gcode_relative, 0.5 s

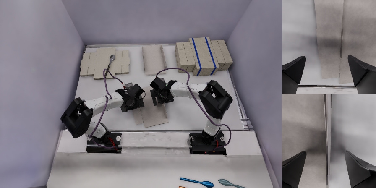R 236 -49 21, 31 9 -95, 25 -97 -1, 76. L 191 131 48, 38 -3 -92, 24 -96 13, 86. Camera -195 47 964, 46 4 -88, 1 -100 -4

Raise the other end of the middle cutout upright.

T1 G91 G1 X0.5 Y0.3 Z-9.6 A-1.0 B1.1 C0.0 S76.5
T2 G91 G1 X0.8 Y-2.3 Z-5.1 A-0.3 B0.4 C-0.1 S86.2
